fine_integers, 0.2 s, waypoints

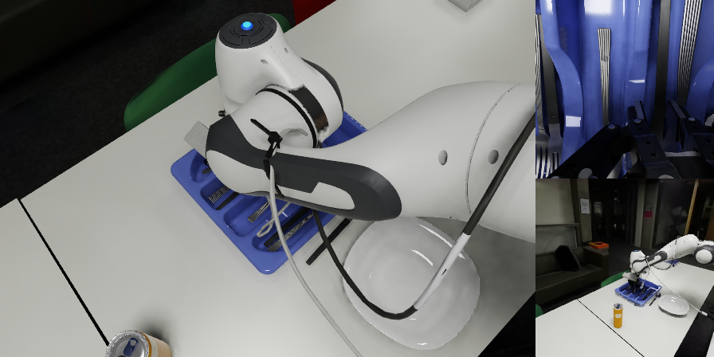R 750 33 39, -2 0 -100, 100 8 -2, 26. Camera 463 258 728, 34 -29 -89, -66 -76 0
75009,3313,3867,-21186,-22981,293,2570

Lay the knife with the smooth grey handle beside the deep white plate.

75734,3348,2732,-21295,-23114,19,2572
